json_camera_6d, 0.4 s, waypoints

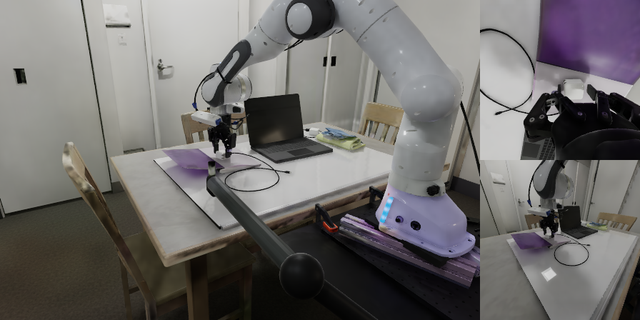R -72 -25 1280, 0 93 37, -70 -27 66, 66. Camera 494, 0 -93 -37
{"arm": {"position": [-0.072, -0.025, 1.280], "rotation": [-0.715, 0.256, -0.651, -0.699, -0.266, 0.664], "gripper": 0.066}}

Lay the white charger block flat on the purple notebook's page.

{"arm": {"position": [-0.077, -0.075, 1.272], "rotation": [-0.721, 0.255, -0.645, -0.693, -0.303, 0.654], "gripper": 0.026}}
